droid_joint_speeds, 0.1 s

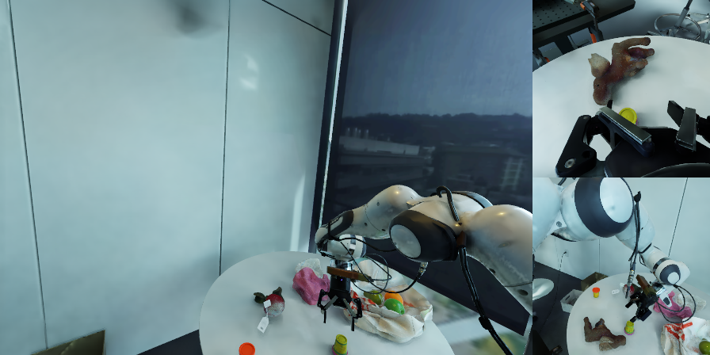R joints 14 51 -22 -87 35 90 12, 525 61 101, -57 39 -72, 56 83 0, 89. Camera -5 544 702, 94 -32 -15, -31 -95 8

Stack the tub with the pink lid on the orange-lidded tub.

[-0.19, 0.26, 0.03, 0.39, 0.02, -0.36, -0.02, 0.00]
